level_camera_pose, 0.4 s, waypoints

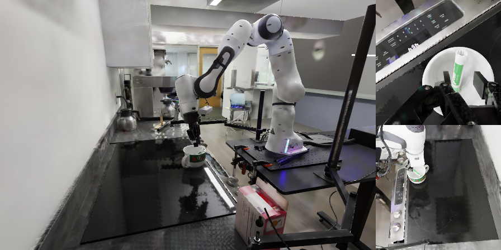R 48 355 859, 22 97 -13, -33 -5 -94, 39. Camera 479, 0 29 96, 100 0 0
R512589465522597487467495406039

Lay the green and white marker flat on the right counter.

R513602463521597487469494405039
